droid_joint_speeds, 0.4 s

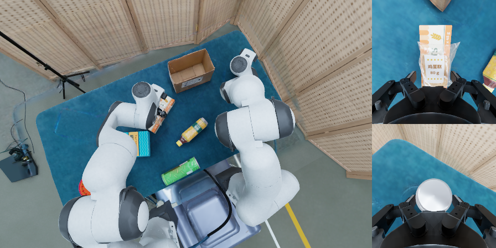R joints 8 40 -36 -121 -10 175 7, 572 -576 53, 19 -46 -87, -86 -50 8, 85. L joints -5 30 -21 -112 16 139 -24, 560 -11 86, 0 0 -100, -83 -55 0, 85. Camera 251 -37 1101, 17 -9 -98, -45 -89 0

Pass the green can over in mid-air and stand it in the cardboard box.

[-0.61, -0.06, 0.59, 0.29, 0.24, -0.59, -0.54, 0.00, -0.02, -0.25, -0.05, -0.16, -0.01, -0.14, 0.02, 0.00]
